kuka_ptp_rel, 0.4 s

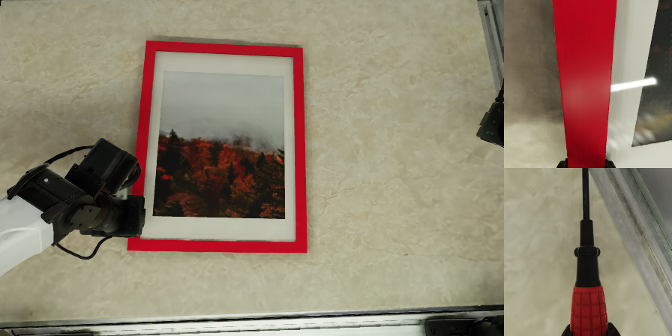R joints -5 95 58 -24 9 17, 386 -461 74, 45 -20 -87, -41 -91 0, 21. L joints -33 94 57 -49 6 -30, 230 227 48, -1 -13 -99, -5 -99 13, 22. Camera 141 9 758, 25 -1 -97, -4 -100 0

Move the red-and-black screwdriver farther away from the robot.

R: PTP_REL {A1 -0.25, A2 10.39, A3 16.01, A4 -5.30, A5 -2.14, A6 -4.46}
R: GRIP(9.1)
L: PTP_REL {A1 7.42, A2 10.25, A3 12.48, A4 -4.81, A5 -1.46, A6 25.55}
L: GRIP(7.6)
